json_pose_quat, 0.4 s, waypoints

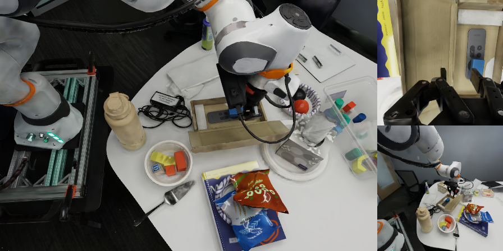R 595 -42 157, -11 -1 -99, -9 100 0, 42. Camera 409 -407 804, 3 45 -89, 100 -6 0
{"arm": {"position": [0.595, -0.042, 0.157], "rotation": [0.053, 0.046, -0.998, 0.003], "gripper": 0.042}}

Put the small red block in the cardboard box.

{"arm": {"position": [0.449, -0.134, 0.201], "rotation": [0.049, 0.070, -0.995, -0.043]}}
